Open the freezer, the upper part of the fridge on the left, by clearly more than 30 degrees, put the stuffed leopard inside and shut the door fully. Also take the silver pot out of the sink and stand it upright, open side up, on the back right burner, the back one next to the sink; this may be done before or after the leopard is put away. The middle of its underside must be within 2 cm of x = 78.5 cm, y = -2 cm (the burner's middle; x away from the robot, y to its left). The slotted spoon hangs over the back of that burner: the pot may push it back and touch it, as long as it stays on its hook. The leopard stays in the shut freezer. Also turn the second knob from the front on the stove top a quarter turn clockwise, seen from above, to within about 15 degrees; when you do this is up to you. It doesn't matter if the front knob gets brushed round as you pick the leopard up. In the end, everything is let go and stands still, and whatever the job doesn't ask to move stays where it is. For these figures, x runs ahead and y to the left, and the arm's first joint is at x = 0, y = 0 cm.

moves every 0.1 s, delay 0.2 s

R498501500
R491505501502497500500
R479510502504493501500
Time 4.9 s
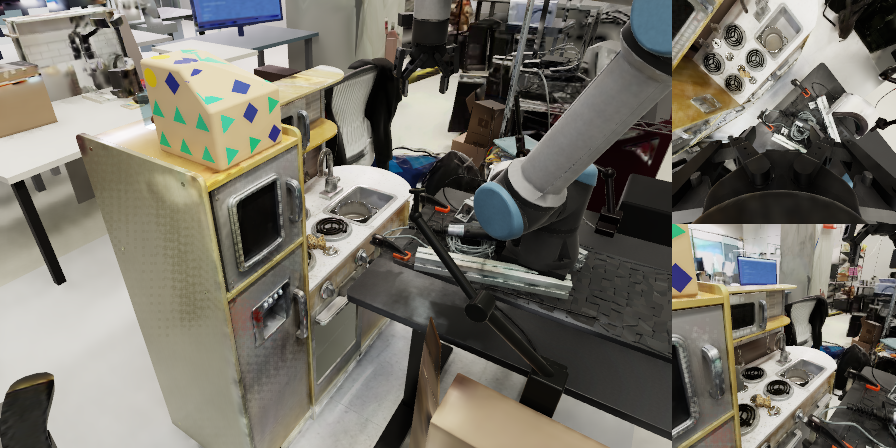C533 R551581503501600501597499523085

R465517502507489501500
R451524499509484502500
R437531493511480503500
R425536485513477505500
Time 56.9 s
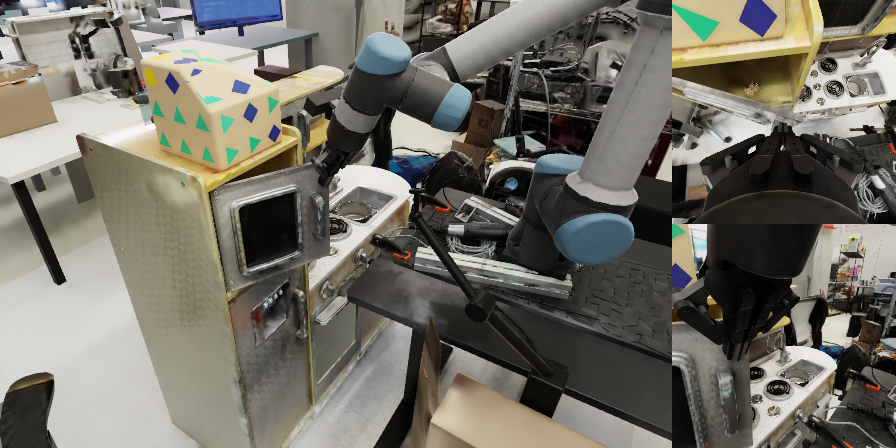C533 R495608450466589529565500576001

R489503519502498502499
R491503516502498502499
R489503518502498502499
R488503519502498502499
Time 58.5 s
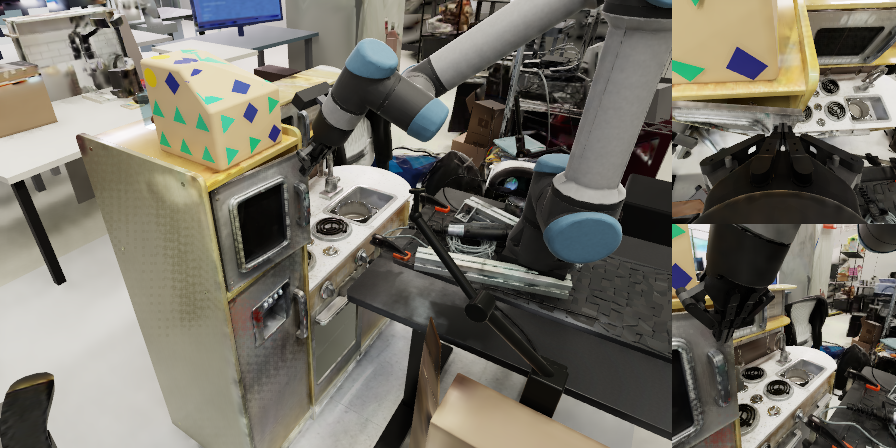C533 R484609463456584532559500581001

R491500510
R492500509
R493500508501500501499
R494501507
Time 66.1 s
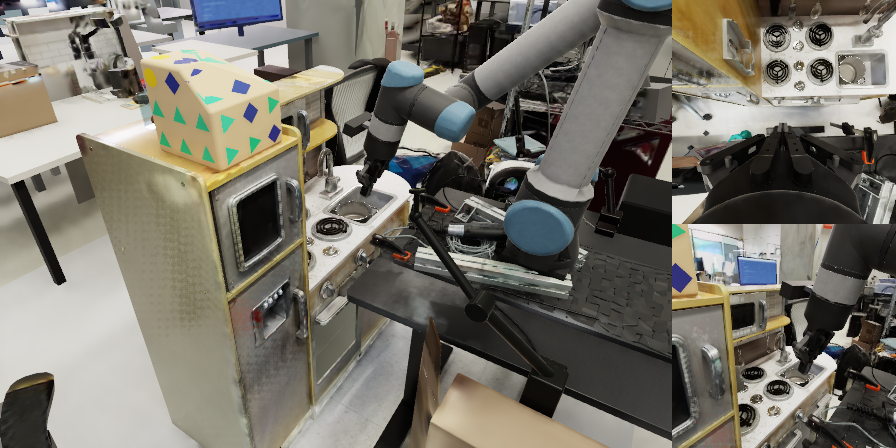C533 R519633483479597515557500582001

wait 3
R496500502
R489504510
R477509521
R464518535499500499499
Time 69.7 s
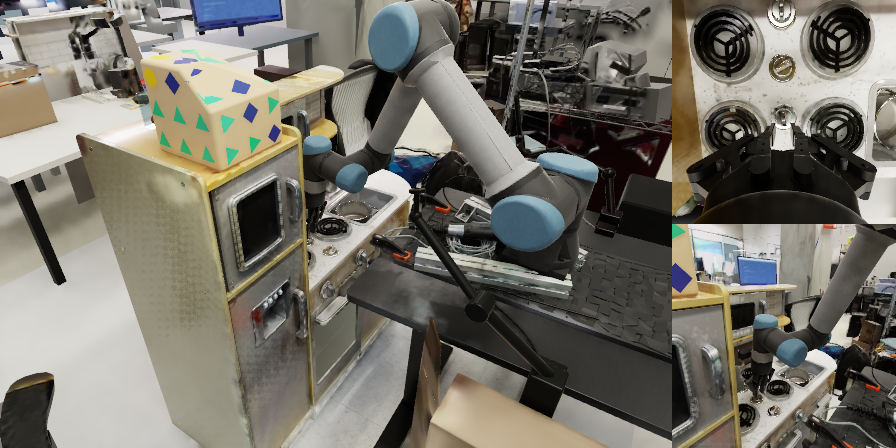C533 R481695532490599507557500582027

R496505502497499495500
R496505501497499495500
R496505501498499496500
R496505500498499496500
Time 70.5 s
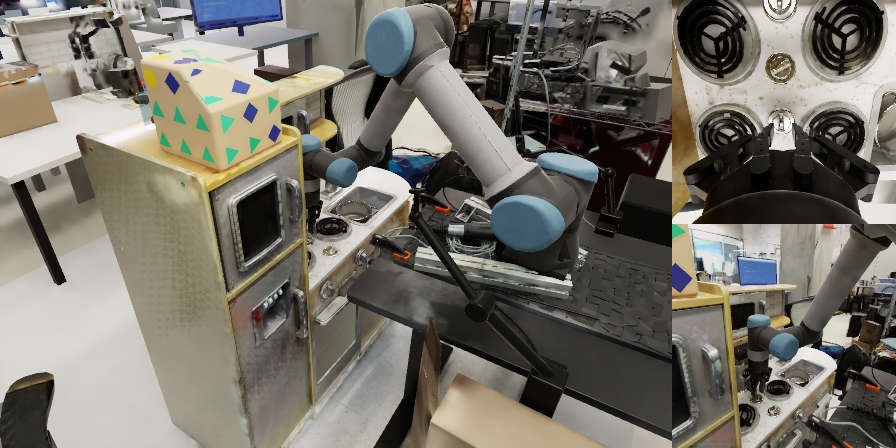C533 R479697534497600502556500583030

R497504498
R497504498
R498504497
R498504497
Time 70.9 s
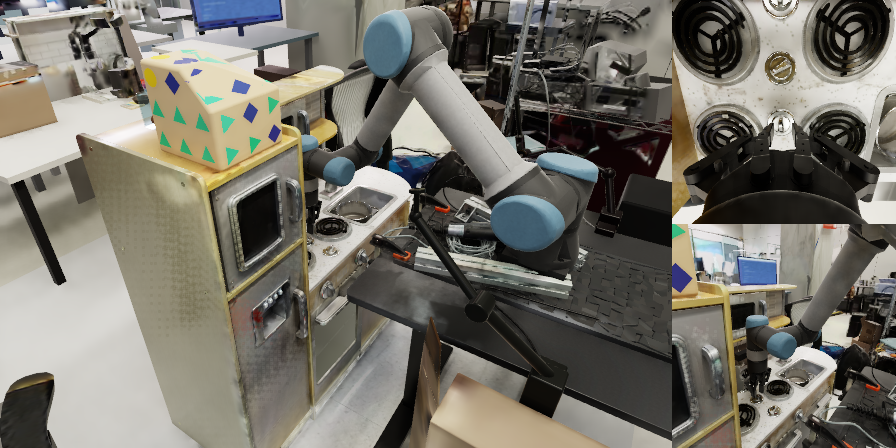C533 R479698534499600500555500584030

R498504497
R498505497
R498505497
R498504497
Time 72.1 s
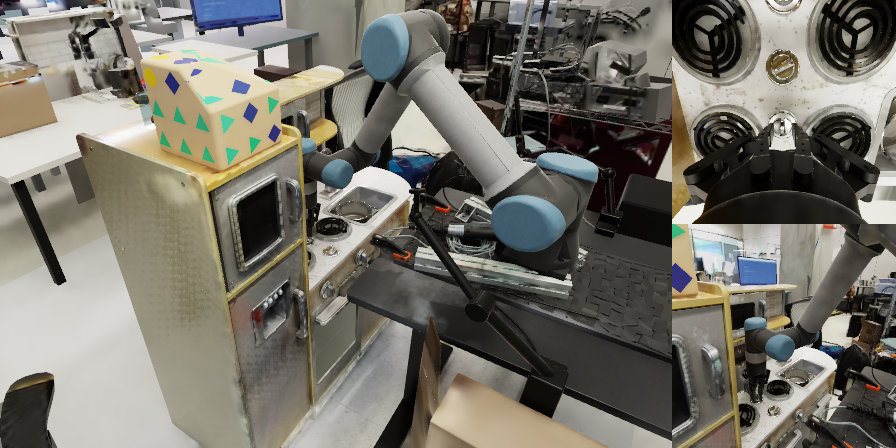C533 R478700534500600500554500584030

hold
R501500500500501500482
R501500500500501500482
R501500500500500500482
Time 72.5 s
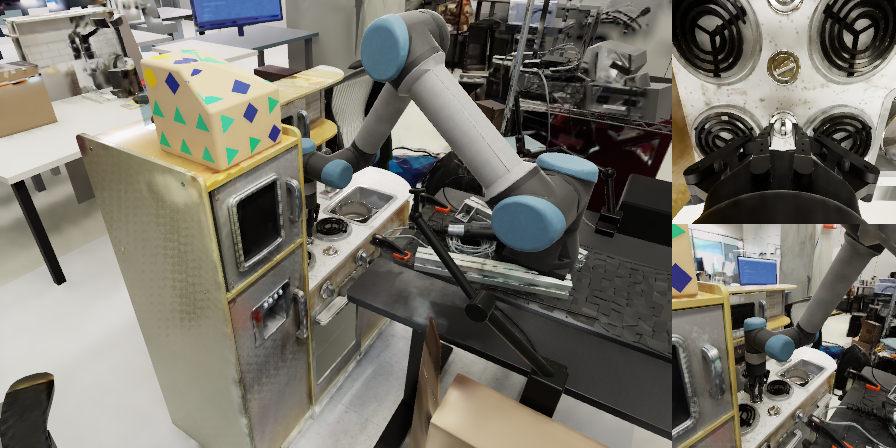C533 R478700534500600500554500584030

hold
R501500500500500500490
hold
hold
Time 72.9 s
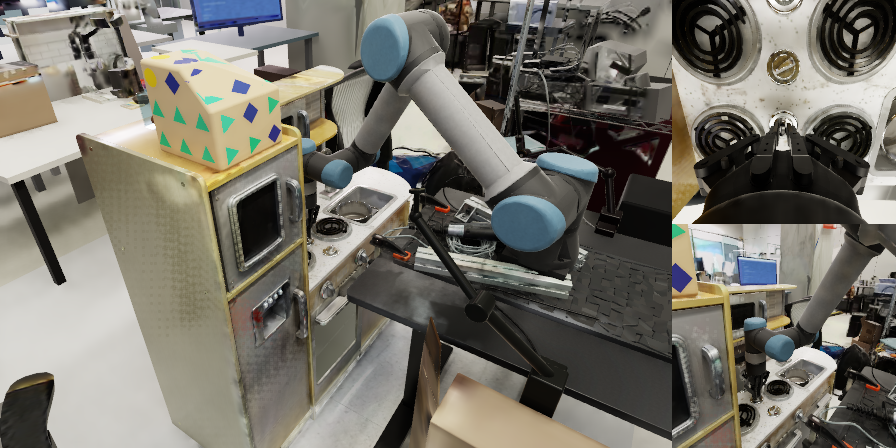C533 R478700533500600500554500584012

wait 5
R501500501500519500500
R501500501500538500500
R501500501500556500500
R501500500500568500500
R501500500500575500500
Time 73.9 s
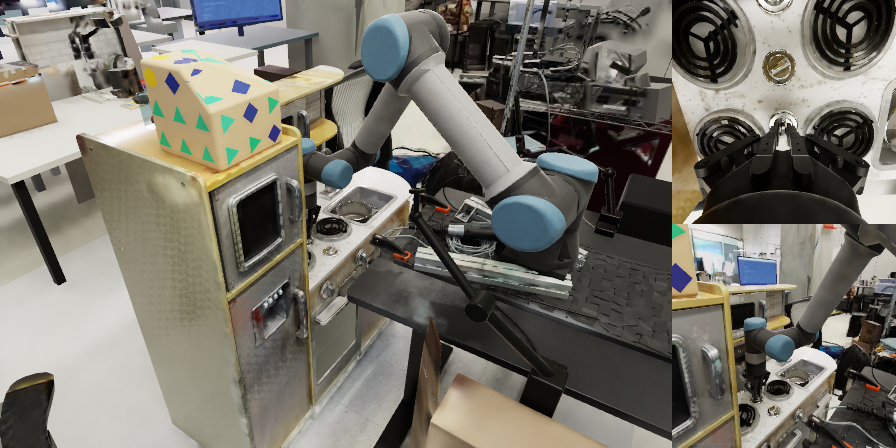C533 R478700533500600500565500576012

R501500501500577500500
R501500501500579500500
R501500501500579500500
R501500501500579500500
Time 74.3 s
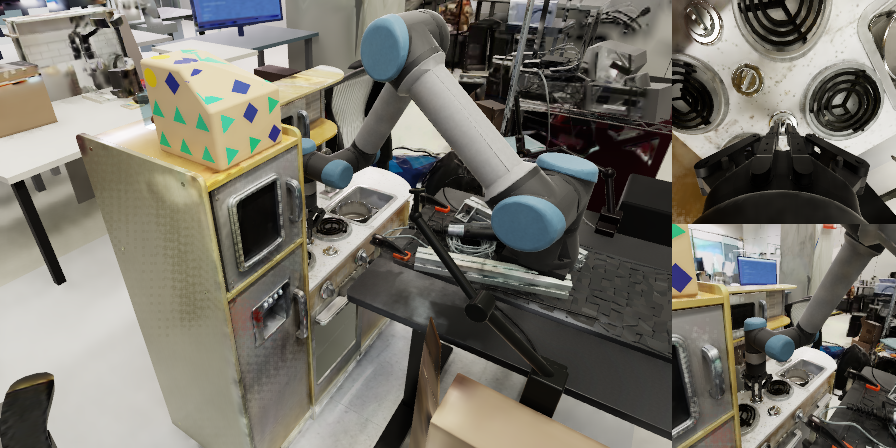C533 R478700533500600500596500527012

R501500501500579500500
R502500501500560500500
R502500501500541499500
R502500501500524499500
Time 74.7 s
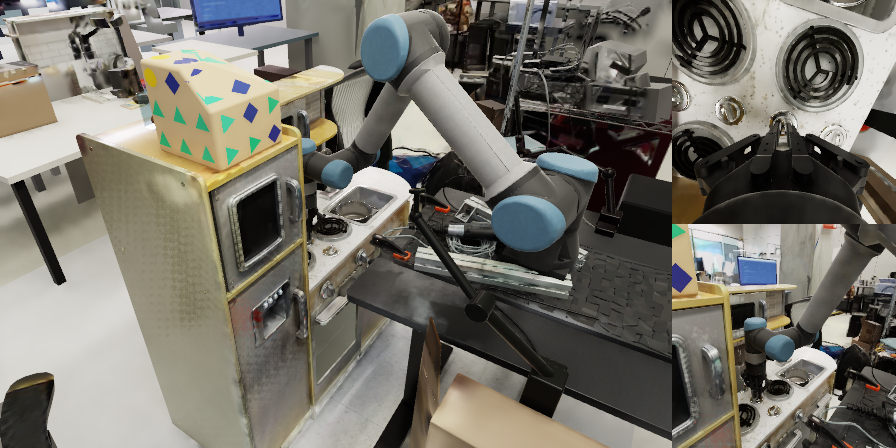C533 R478700533500600500589500455012

R502500501500512499500
R502500501500506499500
hold
hold
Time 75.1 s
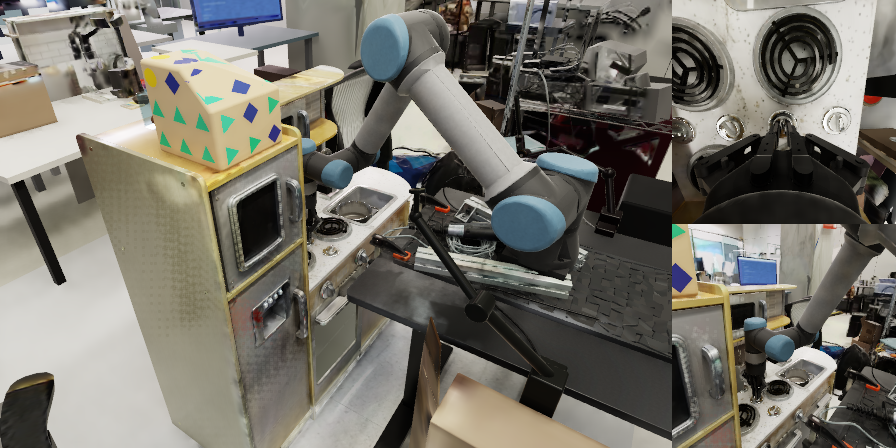C533 R478700533500600500579500439012

hold
hold
hold
hold
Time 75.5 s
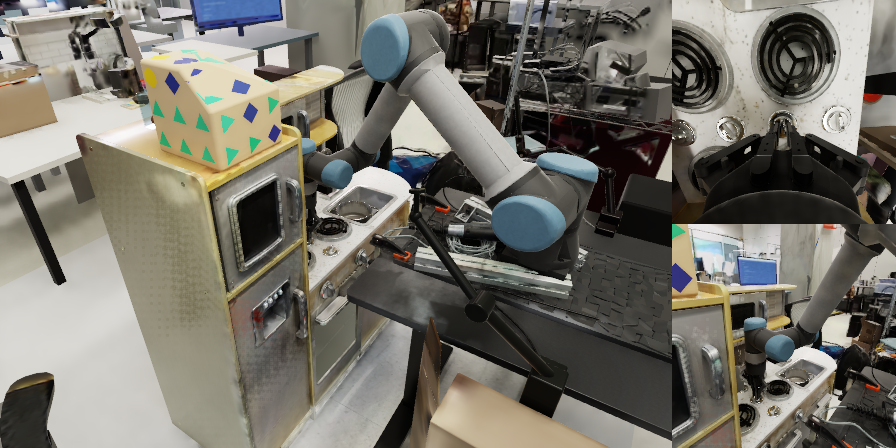C533 R478700533500600500578500438012

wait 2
R502500501500500500518
R502500501500500500518
R502500501500500500518
R502500501500500500518
R501500501500500500510
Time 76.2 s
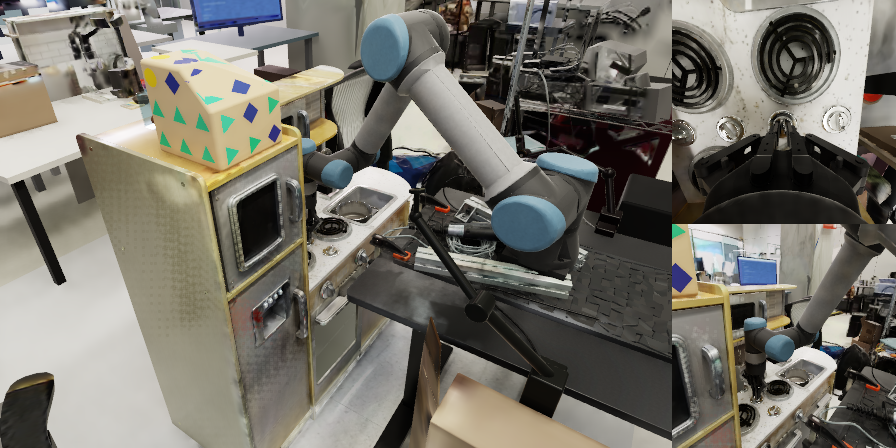C533 R478700533500600500578500438016

hold
hold
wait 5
R501494499
R502488498
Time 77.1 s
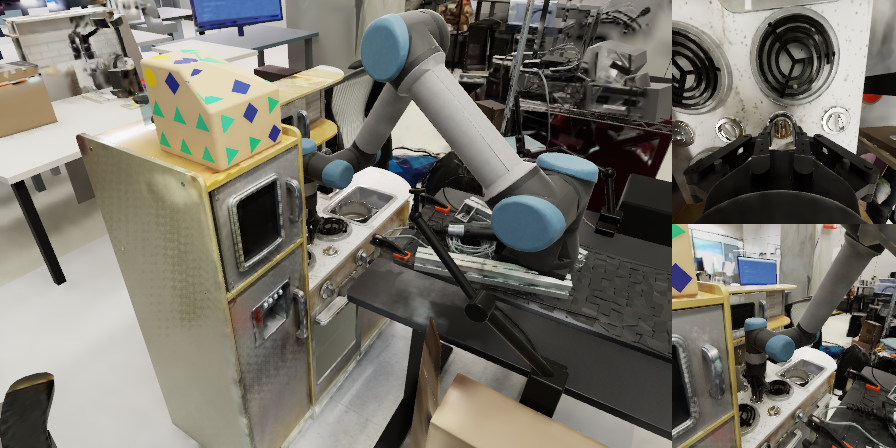C533 R478700533500600500578500438029

R503482497
R504479495
R503481496
R505482493
R507483491
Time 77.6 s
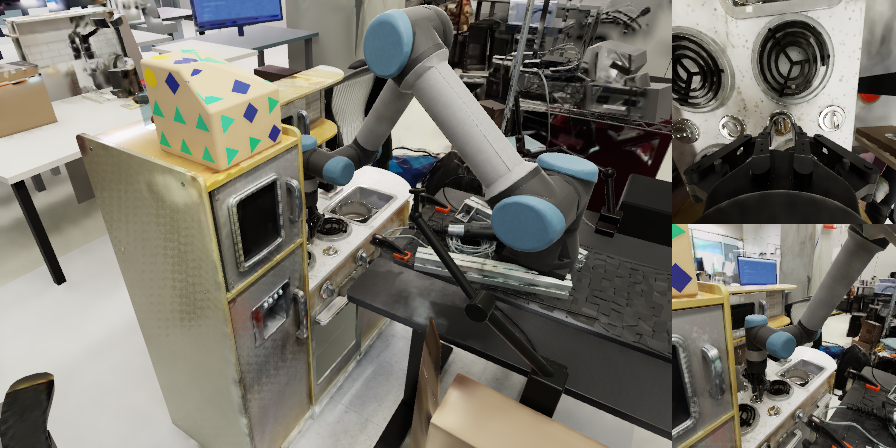C533 R479696533500600500578500438029

R509483488
R511482486
R510485487
R507489490
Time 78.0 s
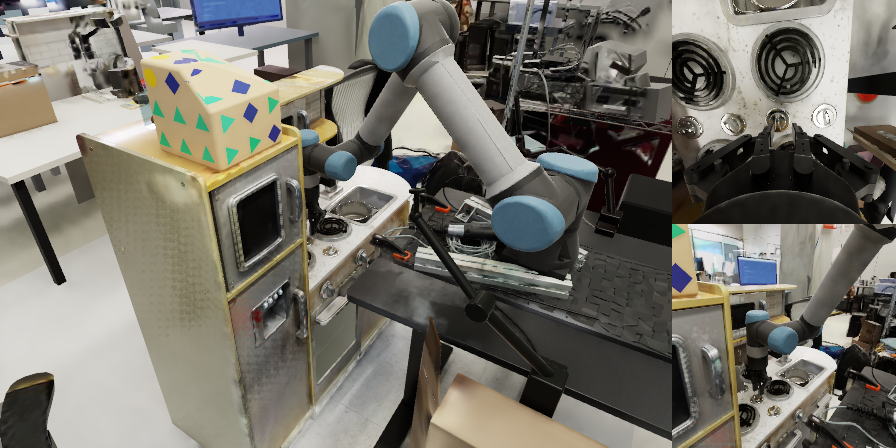C533 R480693532500600500578500438029

R504493492
R502496494
R500498496
R499498496
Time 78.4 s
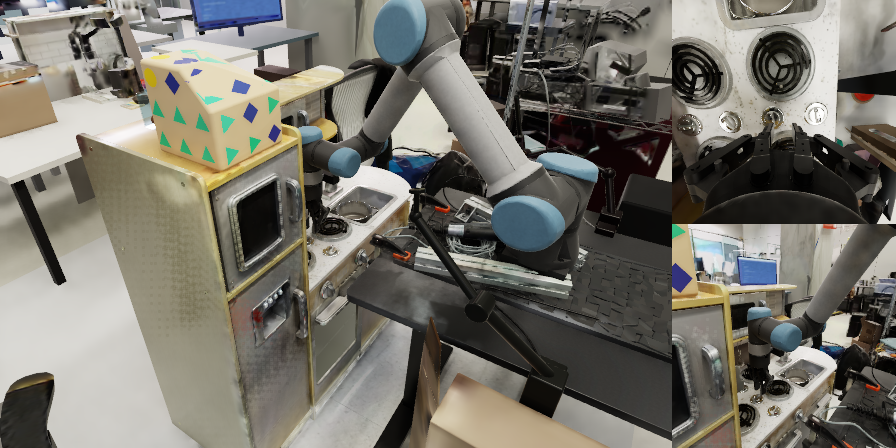C533 R483690530500600500578500437029

R499499497
R499499497
R499500498
hold
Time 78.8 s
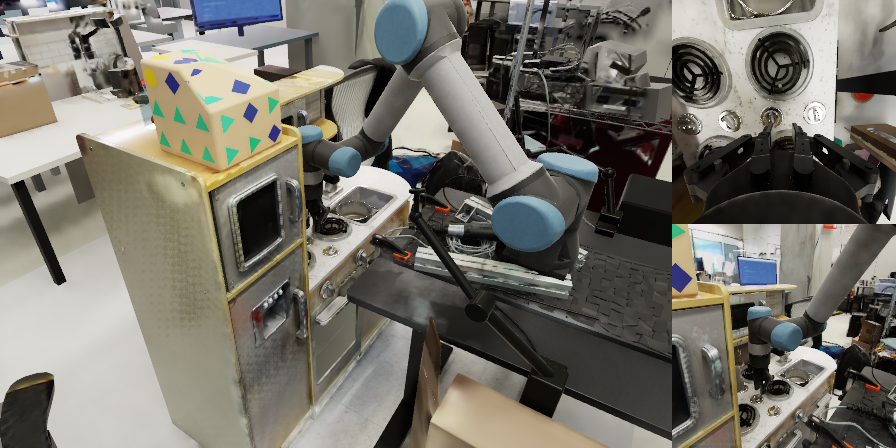C533 R483689529500600500578500437029

hold
hold
hold
hold
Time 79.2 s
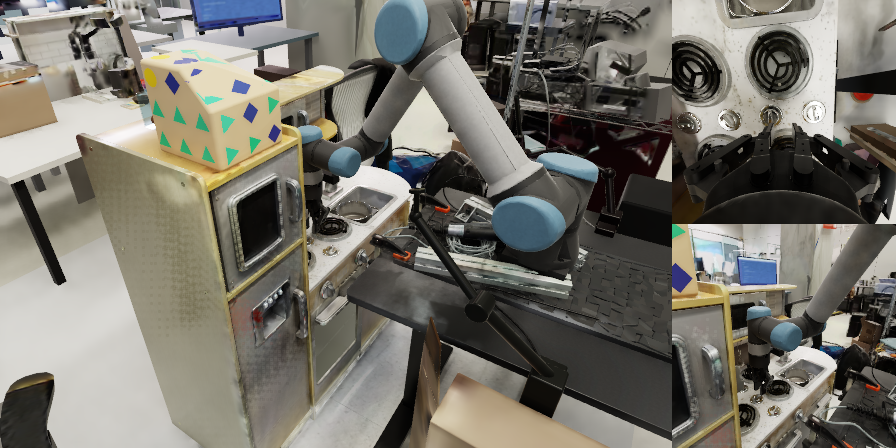C533 R483689529500600500578500438029

R502503508499503501500
R506508529495510506500
R515514560489521513500
R528520596484533522500
R545521628480544530500
R541517609484537526500
R556513624484541530500
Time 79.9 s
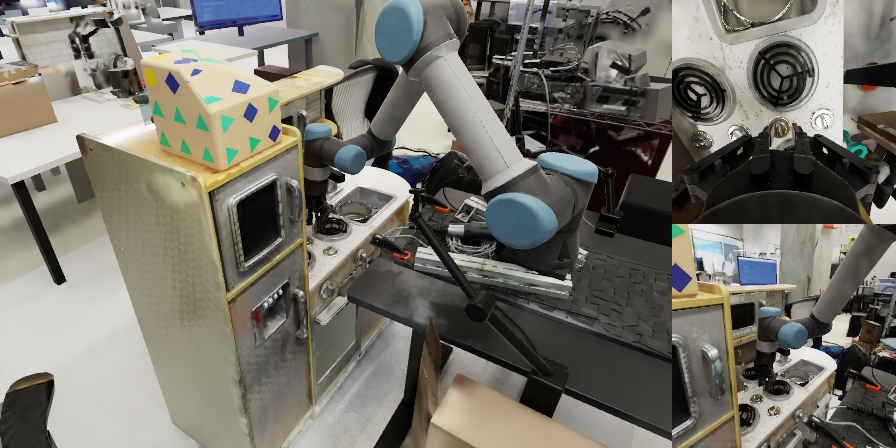C533 R485692540490599493568501427029

R545508592489530522500
R561505605488534526500
R574501610489536529500
R563500589491529523500
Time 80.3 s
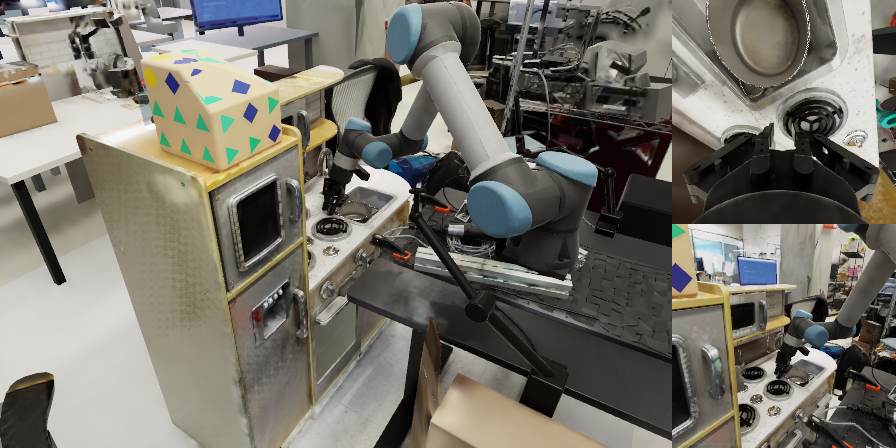C533 R496695567465593487541503409029

R567497585493528523500
R557497566495522518500
R542498547497515513500
R529499530498510508500
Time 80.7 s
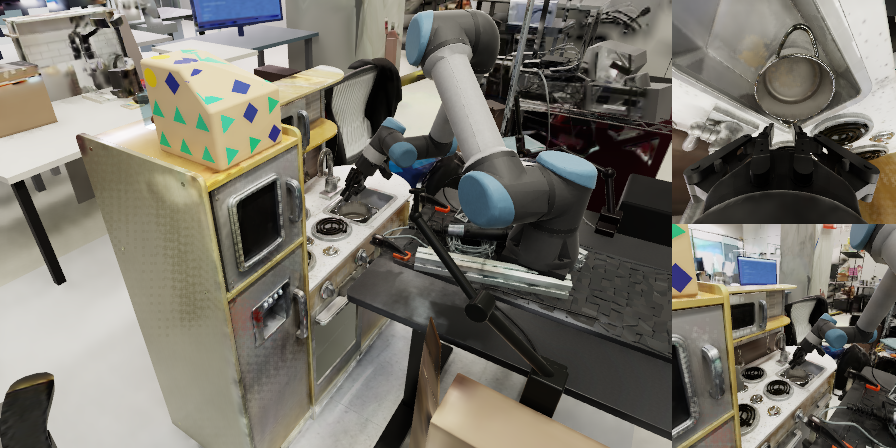C533 R510695589444583491516501401029

R517500517499506505500
R510501509499503502500
R507501506
R505502504
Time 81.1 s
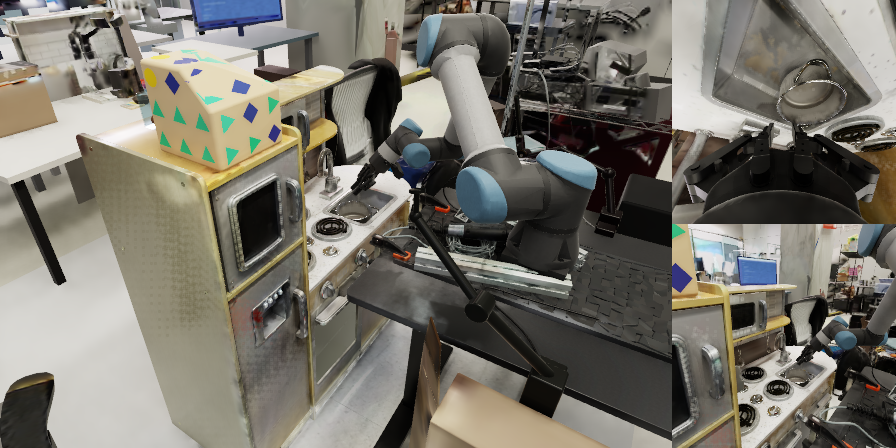C533 R517694598437577496507500400029

R504502503
R503501501
R501501500
hold
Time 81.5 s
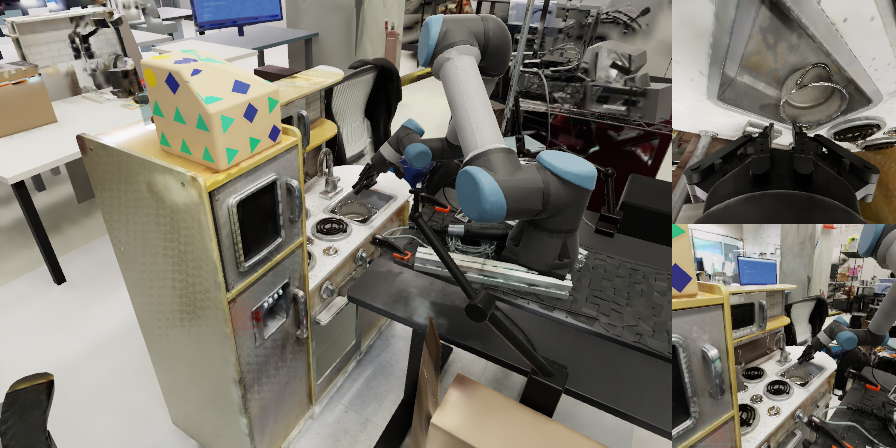C533 R519695599436577496505499400029

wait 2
R497505499
R496510498
R494515498
R493517498
R492517498
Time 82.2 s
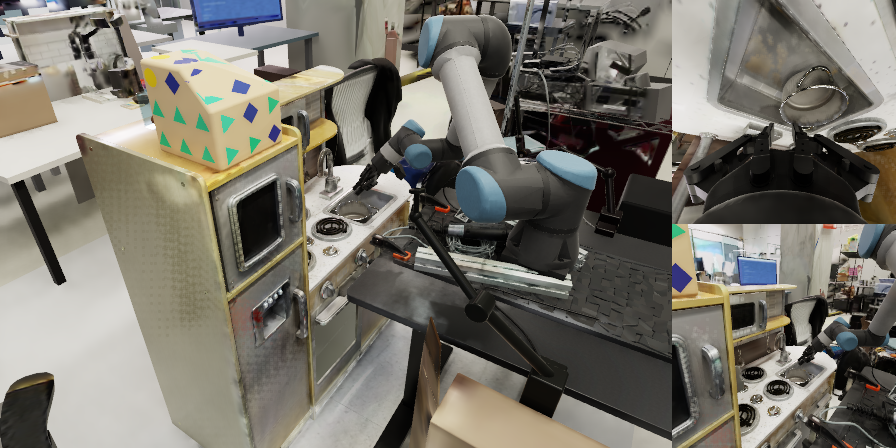C533 R519696599436577496505499400029

R492516498
R492515498
R493513498
R493512498
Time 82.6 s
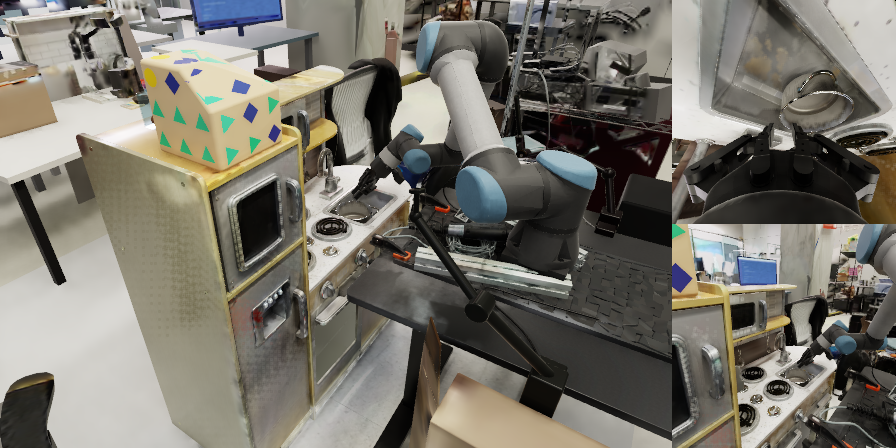C533 R518700599436577496505499400029

R494510498
R494510498
R495509498
R495508498
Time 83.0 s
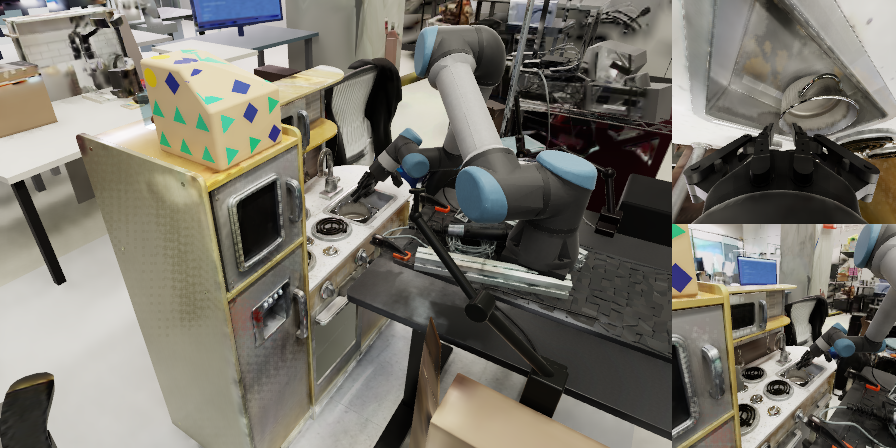C533 R517703599436577496505499400029

R496507498
R496507498
R496506498
R496505498
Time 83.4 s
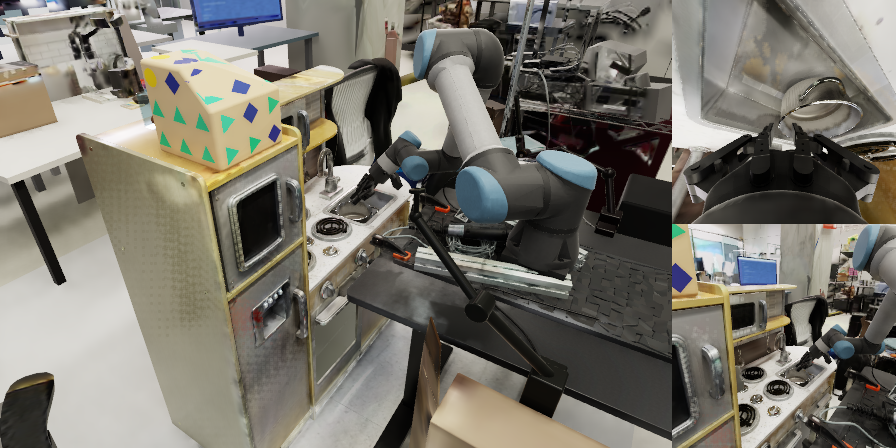C533 R517705599436577496505499400029

R496504498
R496504498
R496503499
R496504499
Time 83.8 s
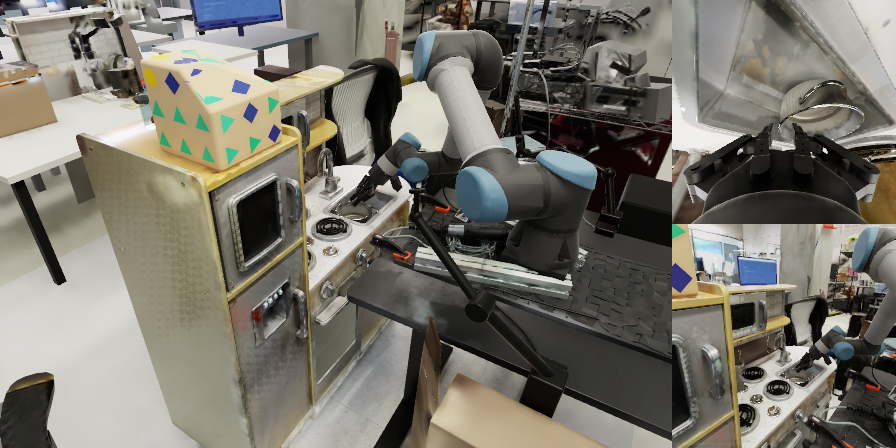C533 R517706598436577496505499400029

R497504499
R497504499
R497504498
R497504498
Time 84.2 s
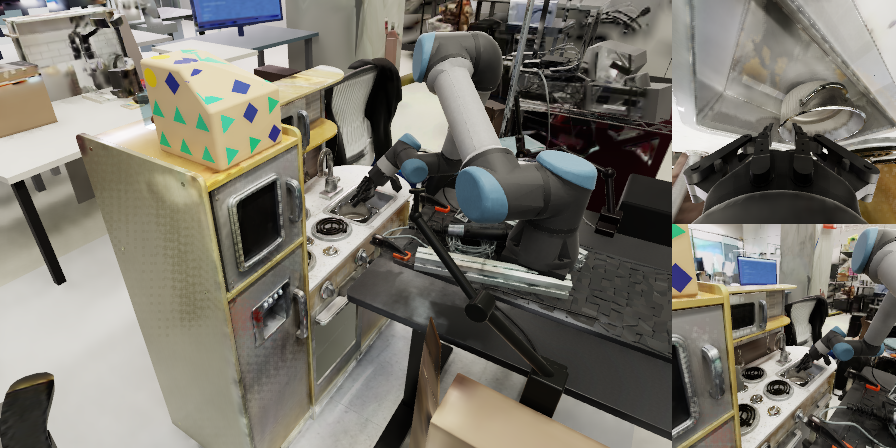C533 R517707599436577496505499400029

R497504499
R497504499
R497503499
R497502499
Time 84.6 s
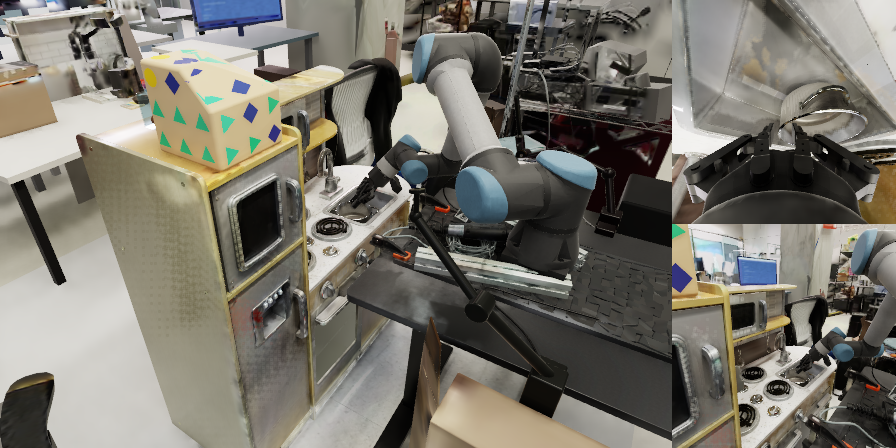C533 R517708598436577496505499400029

R497501499
R497501499
R497500499
R497500499
R498500499
hold
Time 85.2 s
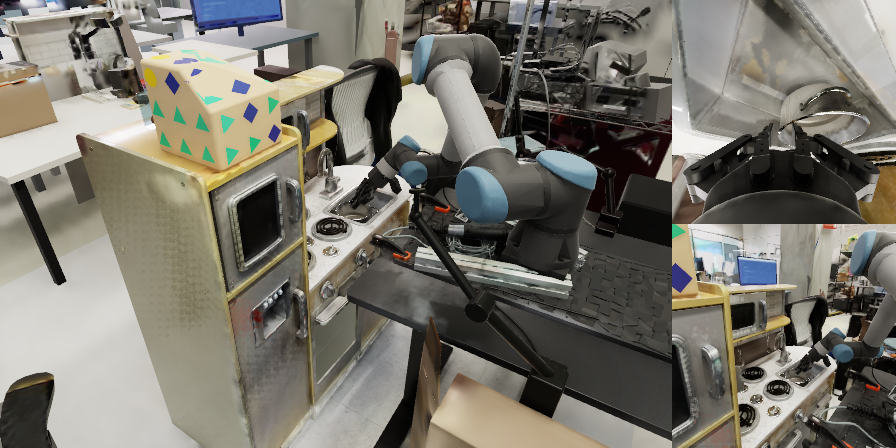C533 R516709598436577496505499400029

hold
hold
hold
R501500500500500500470
R501500500500500500470
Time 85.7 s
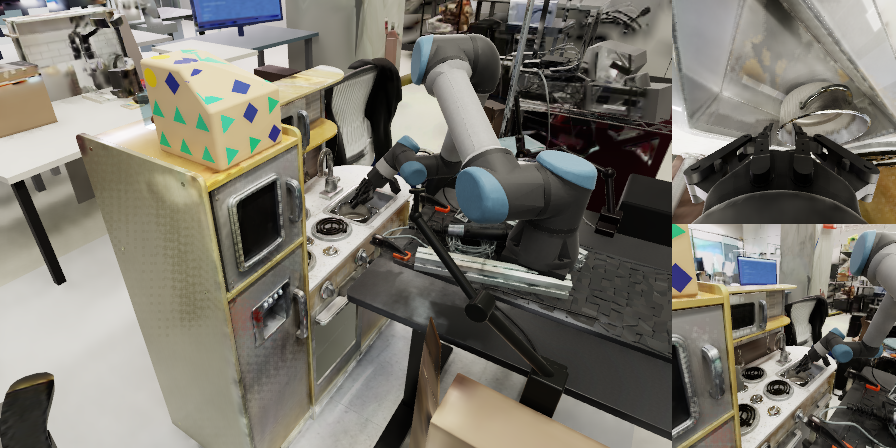C533 R516709598436577496506499400029

R501500500500500500470
hold
R501500500500500500479
R500500499500500500491
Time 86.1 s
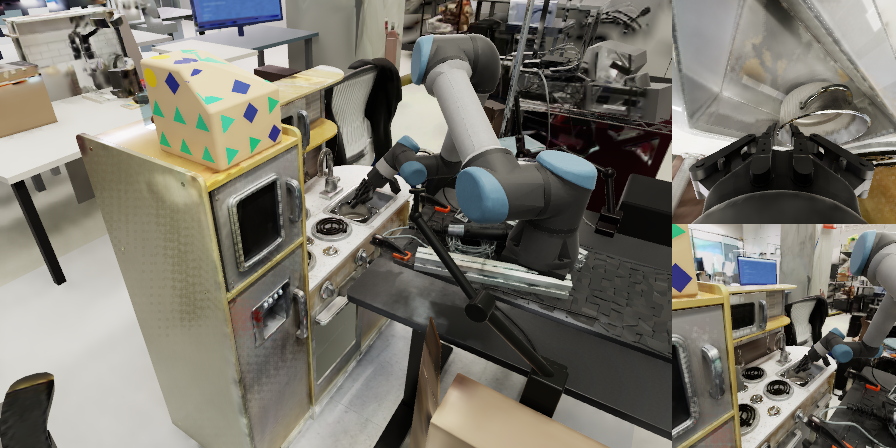C533 R516709598436577496505500400009

R500500499500500500491
R500500499500500500491
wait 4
R500494499
R500488499
R500483499
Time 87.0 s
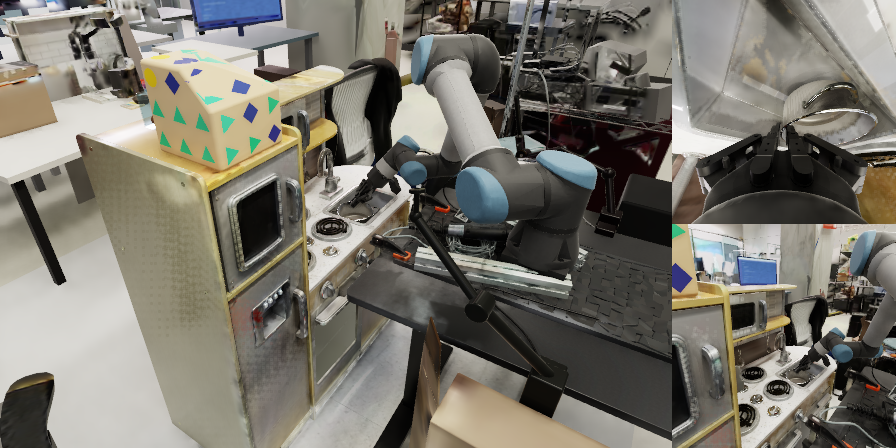C533 R516709598436577496506500400008

R500478499
R500475499
R500473500
R500473500
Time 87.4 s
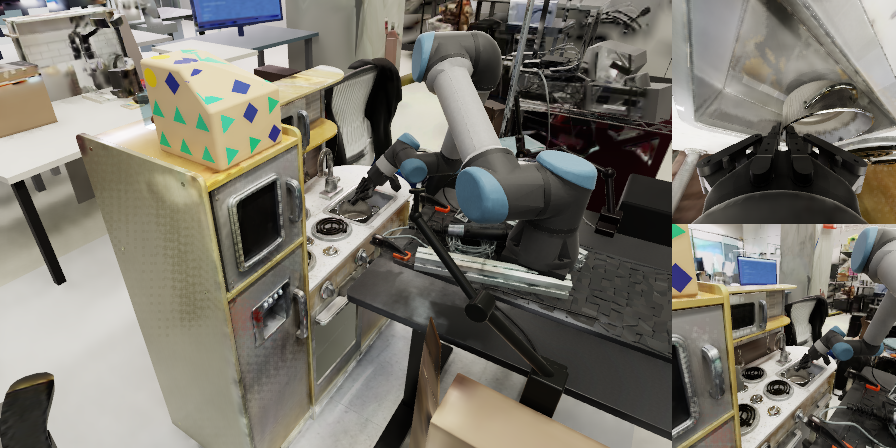C533 R516706598437577496506500400008

R500478500
R500478500
R500477500
R500475501
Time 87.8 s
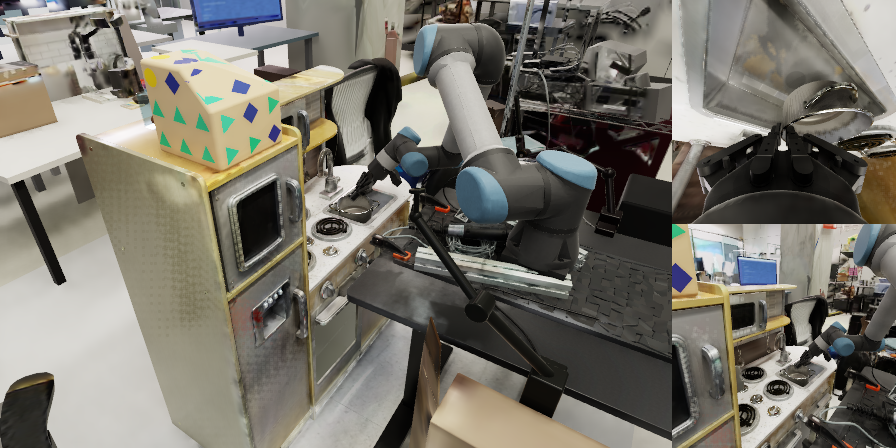C533 R516701598437577496506499400007

R500473501
R500472501
R500472501
R500472501
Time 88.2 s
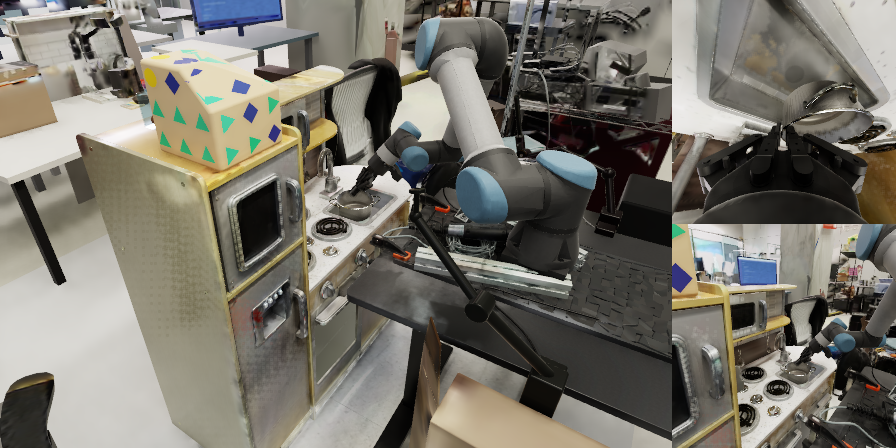C533 R516696598437577496506499400007

R500477501
R500483501
R500489501
R500493500
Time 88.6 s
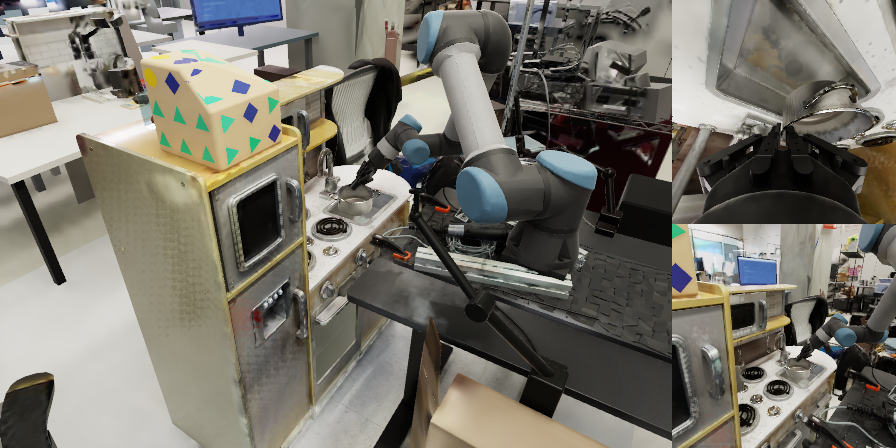C533 R516690598437577496506499400007

R500495500
R500496500
R500497500
hold
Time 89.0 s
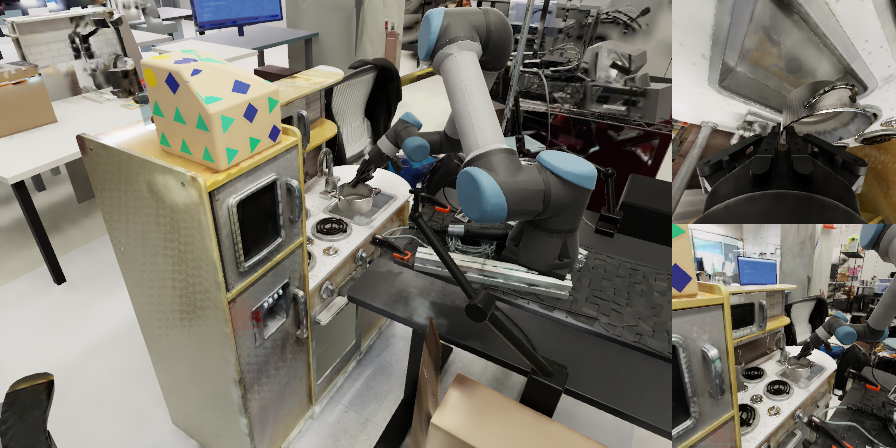C533 R516688598437577496506499400007

hold
hold
hold
hold
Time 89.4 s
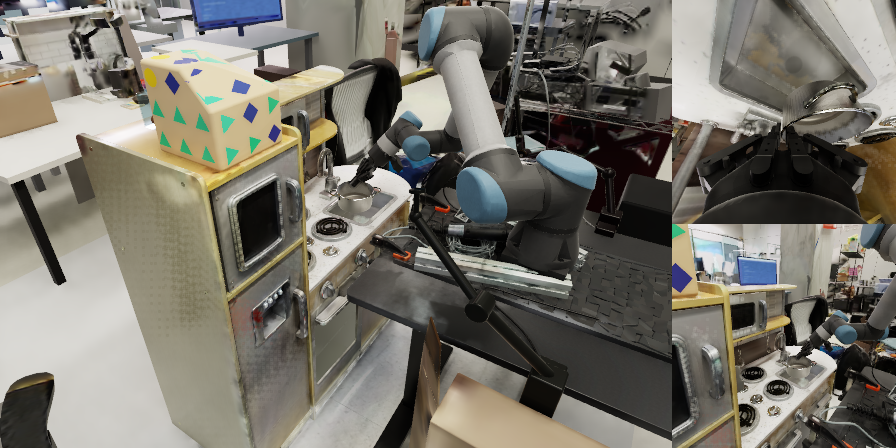C533 R516688598436577496506500400007

R496500496
R492498492500501500493
R488497488500502500493
R484495485
R483495484500502500493
R482494483500502500493
R482494483
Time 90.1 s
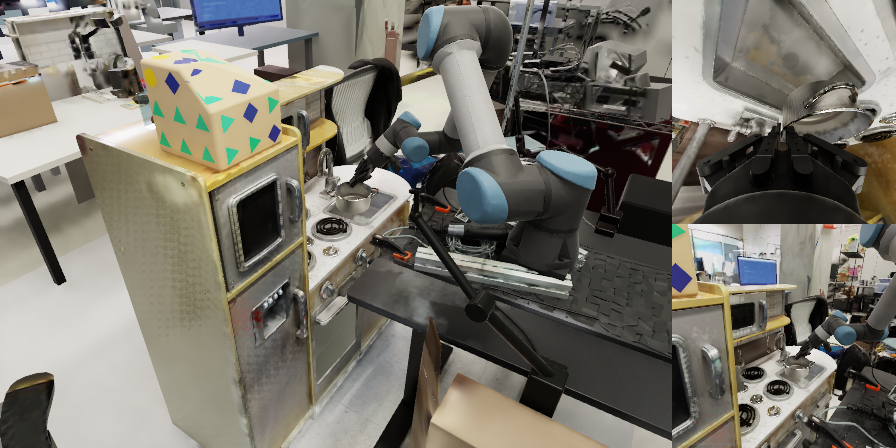C533 R514687595436577497504499400007

R482494483500502500493
R482495483500503500493
R481497483501504500493
R481498483501505500493
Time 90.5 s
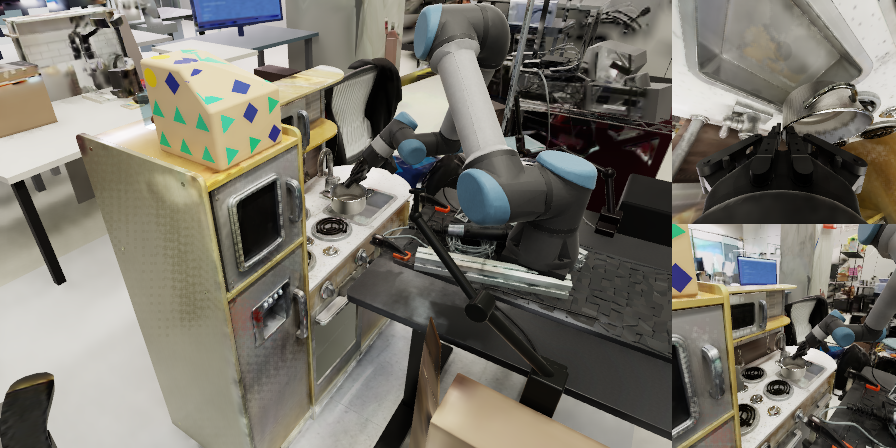C533 R510686591436577498502499400007

R480498483501506500493
R480498483500506500493
R480499482500506500493
R481499482500506500493
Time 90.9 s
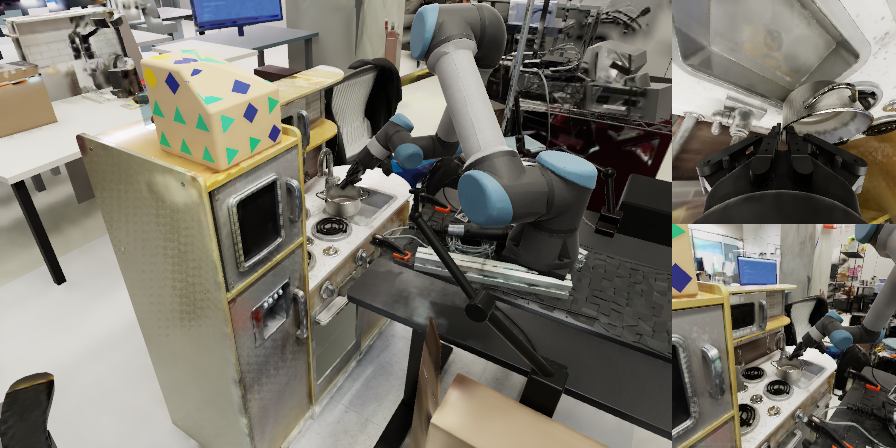C533 R505685588436577501498500400007

R481500482500506500493
R480500484500508500493
R479500485500511500493
R478501487500514499493
